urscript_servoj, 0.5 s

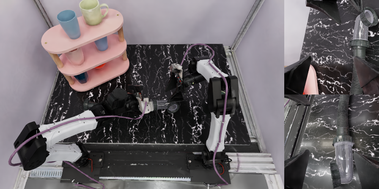R joints 7 120 91 -88 -72 -95, 305 -117 135, -25 92 -29, 92 14 -36, 87. L joints -51 71 43 8 4 47, 263 4 198, 54 -77 -34, -71 -20 -67, 86. Camera -167 -16 953, 50 3 -87, 2 -100 -3
servoj([0.1206, 2.0900, 1.5824, -1.5288, -1.2524, -1.6643]) # right
rq_move(0) # right
servoj([-0.8946, 1.2385, 0.7420, 0.1440, 0.0622, 0.8150]) # left
rq_move(3) # left

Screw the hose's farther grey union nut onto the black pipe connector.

servoj([0.1095, 2.0879, 1.5953, -1.5845, -1.2222, -1.6853]) # right
rq_move(1) # right
servoj([-0.8946, 1.2361, 0.7420, 0.1440, 0.0622, 0.8150]) # left
